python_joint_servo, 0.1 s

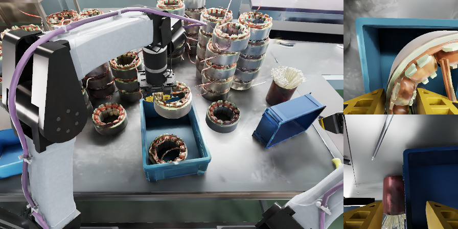R joints -57 119 89 -53 -43 103, 320 -516 89, 61 30 -73, -39 92 4, 38. L joints -31 115 108 -76 -6 -39, 358 29 161, 17 3 -99, 13 -99 -1, 27. Camera -77 -14 556, 68 0 -74, -1 -100 -1
right.servo_j([-0.994, 2.083, 1.551, -0.921, -0.743, 1.806])
right.gripper.move(0.038)
left.servo_j([-0.549, 2.003, 1.883, -1.324, -0.109, -0.676])
left.gripper.move(0.027)

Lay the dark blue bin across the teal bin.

right.servo_j([-0.992, 2.038, 1.548, -0.917, -0.782, 1.815])
left.servo_j([-0.551, 2.012, 1.880, -1.322, -0.112, -0.679])
left.gripper.move(0.000)
